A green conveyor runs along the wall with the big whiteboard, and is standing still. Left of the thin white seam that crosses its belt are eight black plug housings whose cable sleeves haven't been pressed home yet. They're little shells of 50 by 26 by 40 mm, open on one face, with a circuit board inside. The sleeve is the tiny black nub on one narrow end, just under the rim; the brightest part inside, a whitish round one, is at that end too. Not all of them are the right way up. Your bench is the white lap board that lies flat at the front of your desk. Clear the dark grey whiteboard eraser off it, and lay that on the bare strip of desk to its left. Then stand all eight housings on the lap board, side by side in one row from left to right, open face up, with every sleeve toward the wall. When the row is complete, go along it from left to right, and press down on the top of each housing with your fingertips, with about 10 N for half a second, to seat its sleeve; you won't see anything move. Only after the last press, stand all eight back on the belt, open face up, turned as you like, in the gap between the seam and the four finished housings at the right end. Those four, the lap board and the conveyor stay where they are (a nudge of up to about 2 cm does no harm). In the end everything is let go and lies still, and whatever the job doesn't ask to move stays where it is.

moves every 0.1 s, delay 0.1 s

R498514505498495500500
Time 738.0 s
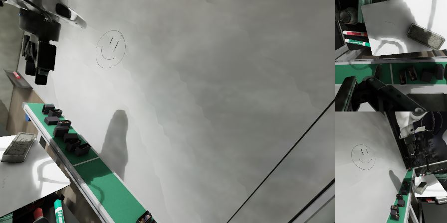C513 R421547344514599497419513558089e369470235

R497529511495490500500
R495544516491479500500
R493554520486470500500
R492558521483465501500
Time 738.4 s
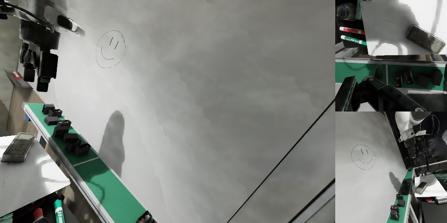C513 R421554346515599495413516547089e371466239

R492559522482462502500
R491560520481462504500
R490559519481462505500
R488558517480462506500
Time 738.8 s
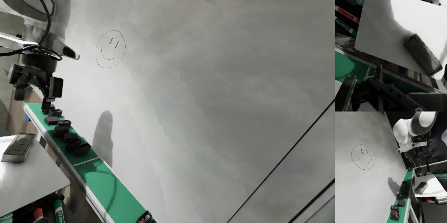C513 R418574350517597483402519505089e382456258

R487557517480462507500
R488558516480462508500
R490559515481463509500
R493553513485472508500
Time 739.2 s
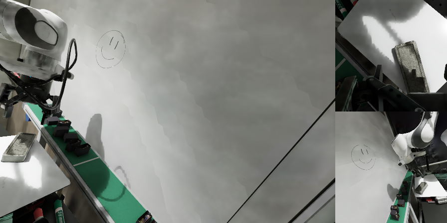C513 R415589352520594473405511470089e389452277

R495547512489480506500
R498530511494488504500
R500515510497493502500
R502504510499496500500
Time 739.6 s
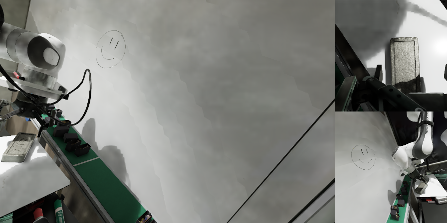C513 R413602353519592466413500451089e396453295

R503498509
R503497508
R503497506
R502498504
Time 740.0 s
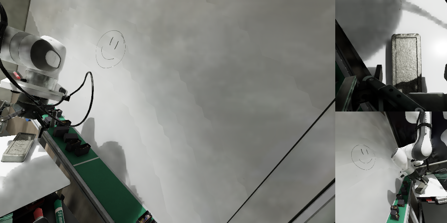C513 R413603354520592466414500450089e397453297

R501498502
R501499501
hold
hold
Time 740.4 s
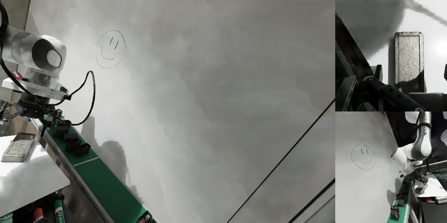C513 R414603355521592467414501449089e397453298

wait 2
R499503501
R498507504
R498516504
R498524504
R497531504
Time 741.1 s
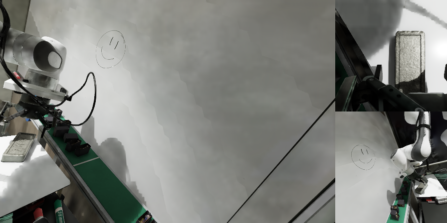C513 R414604356521591466415500447089e398454300

R497535504501503500500
R498528503501503501478
R498518504501504501478
R499509505502503500482
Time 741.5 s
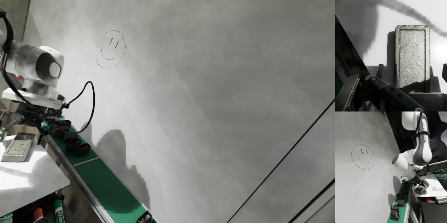C513 R413612355521591464415499447080e401457308

R500504505503503499493
R500502504503503499500
R499502503503503499500
R499502502502502500500
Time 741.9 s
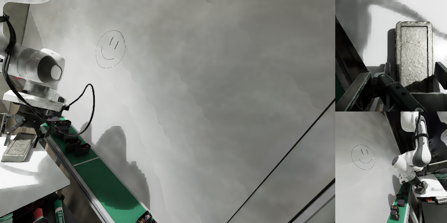C513 R413613356521591464415499448067e402458310

hold
hold
R500501498
R500501498
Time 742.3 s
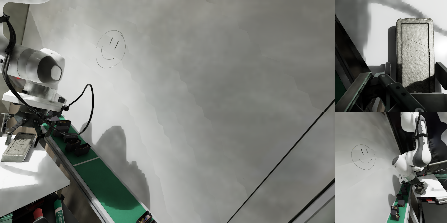C513 R413614357520592465414500449067e402458310

R500500498500500500460
R500499498500500500460
R500499498500500500460
R500499499500500500460
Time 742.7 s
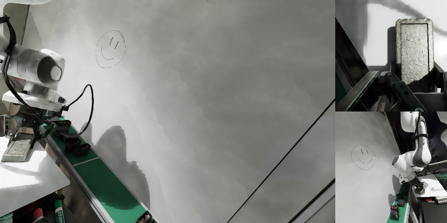C513 R413614357520592465414500449051e402458310

R498490498501500500460
R497482497501500500460
R481477499502508500460
R465474500503516501490
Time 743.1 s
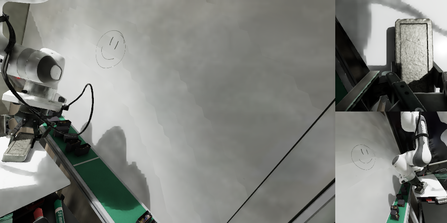C513 R413613357520592466413500450050e401457309

R442477502504530501490
R426482503504541501490
R415487503502548501490
R412491504500551502490
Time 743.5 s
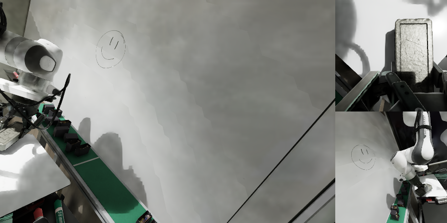C513 R398609359508594467402501479050e397456305

R419499506498549502490
R426507509496546502490
R445522509496540503490
R460535508495534504490
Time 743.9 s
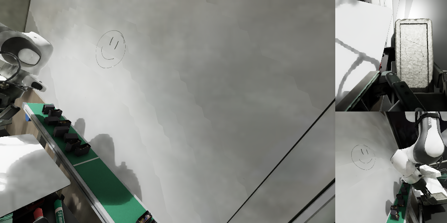C513 R375609360492594468404502527050e394456306

R475543506495523504490
R483545505496514504490
R488536506496508504490
R490526506497505503490
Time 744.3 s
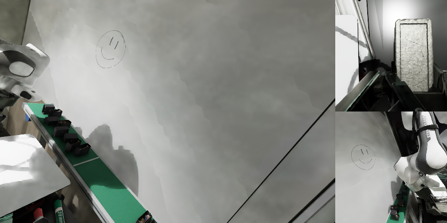C513 R370620360484594469412501548050e396461317

R491514507498503502490
R491506507499502502490
R492501507
R493499506
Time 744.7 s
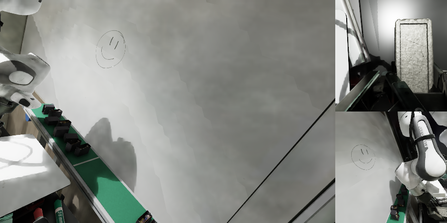C513 R369625360482593467413501550050e398464323

R493499505
R493499505
R493499504
R494500502
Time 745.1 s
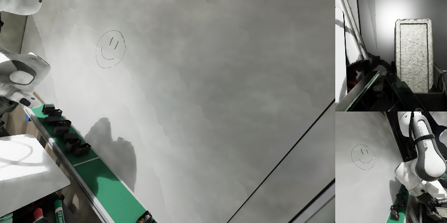C513 R369625361482593468413500550050e398464323

R496500500
R499500498
R500499498
R501499498
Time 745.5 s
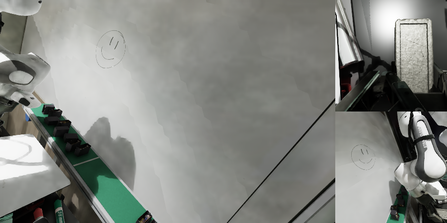C513 R367626362481593468414500551050e397465324

R501498499
hold
hold
hold
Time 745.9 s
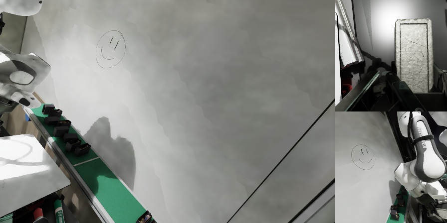C513 R367625362481592467414500551050e397465324

hold
R501501500
R501504500
R501504500500500500528
R501504500500499500528
R500504500501499500528
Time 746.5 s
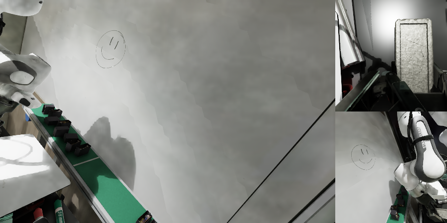C513 R367625361481592467414500551054e397465324

R500504500501499500519
R500503500501499500510
R500502500
R500492500
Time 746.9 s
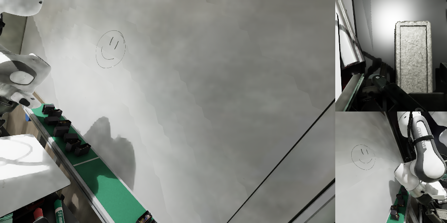C513 R367626361481592467414500551078e397465324

R500482500
R500464500500503497500
R500448498500507494500
R504443505500515488500
R509445511500523481500
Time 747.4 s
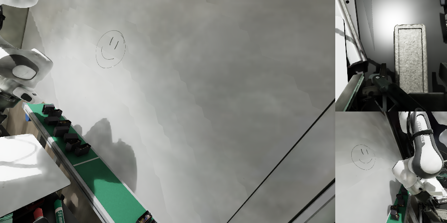C513 R367619362481592466416503554078e396462319

R521458524501532474500
R532471536501539468500
R541485546503544466500
R543494553504547466500
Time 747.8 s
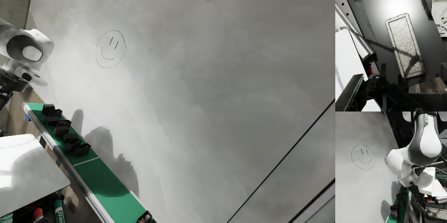C513 R372606370494596472439519577078e393457309

R543501556507549466500
R541505558509549466500
R540507560511549467500
R540507561513548467500
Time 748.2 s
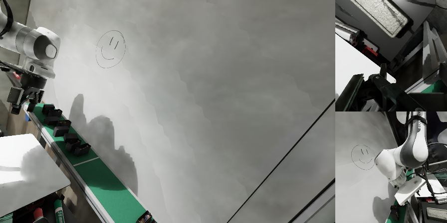C513 R386604388516596477498523597078e393460316

R538508559514543471500
R536510556514537474500
R527514543510525482500
R519518530506515488500
